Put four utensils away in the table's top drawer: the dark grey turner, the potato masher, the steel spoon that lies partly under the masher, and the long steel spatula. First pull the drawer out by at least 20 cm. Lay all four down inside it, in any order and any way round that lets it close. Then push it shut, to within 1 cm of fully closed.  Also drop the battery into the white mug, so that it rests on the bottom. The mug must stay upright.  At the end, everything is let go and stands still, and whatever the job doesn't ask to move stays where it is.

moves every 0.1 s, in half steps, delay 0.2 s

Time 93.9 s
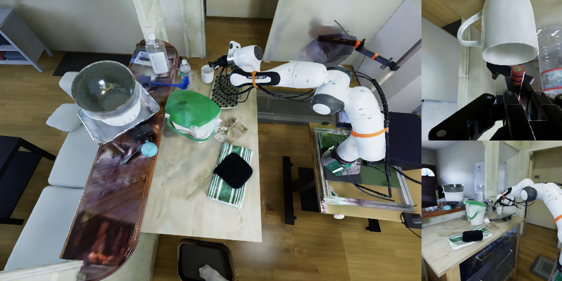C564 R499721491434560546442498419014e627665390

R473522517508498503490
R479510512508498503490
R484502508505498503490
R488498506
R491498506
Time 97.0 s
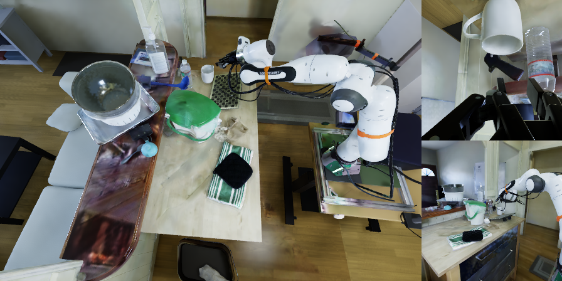C564 R511708480436563544444501417032e637648381

R529516491493504493500
R526510491493504493500
R523506492493504495500
R515500493
R509498494
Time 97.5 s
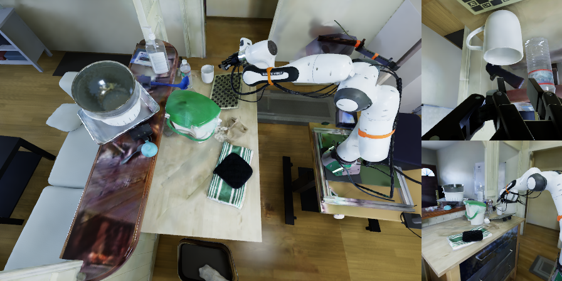C564 R515710479438566543443501418032e639645380

hold
hold
R496502502
R495502504
R495500504
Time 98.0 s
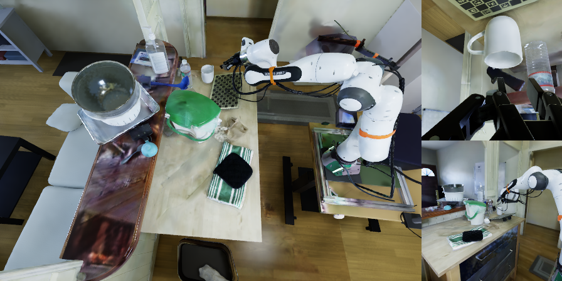C564 R517710478439568542442499418032e641644379

R495500504
R495500504
R495500504
R495500504
R495500504
R495500504
R495500504
R495500504
R495500504
R495500504
R497498505
R498498503
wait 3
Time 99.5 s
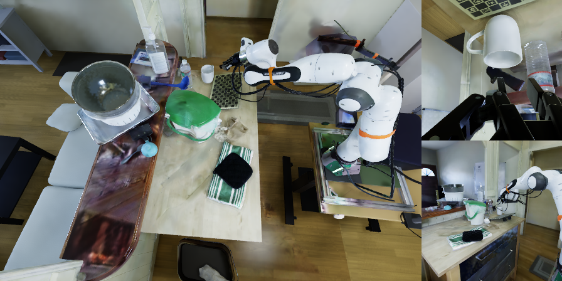C564 R516710478439567542443500418032e640644379

done
